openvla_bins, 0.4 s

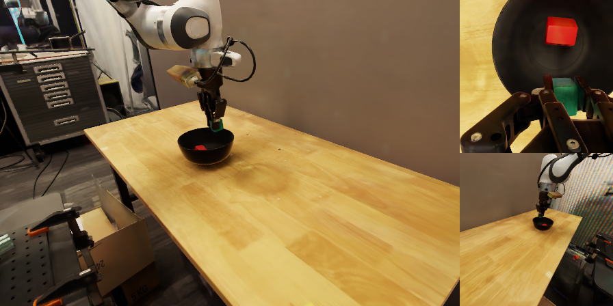R -50 -87 830, 5 88 46, -52 -37 77, 24. Camera 409, -5 -89 -46

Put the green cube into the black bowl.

128 128 128 128 128 128 1
